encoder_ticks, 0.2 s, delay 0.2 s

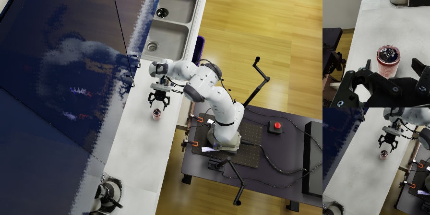R joints -14 29 -19 -122 54 97 22, 446 -71 102, 0 85 -53, 100 -2 -3, 88. Camera 271 525 1711, 9 -36 -93, -97 -24 0
1889,2374,1831,663,2658,3155,2297,88

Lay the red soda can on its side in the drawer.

1980,2376,1777,614,2723,3200,2252,88
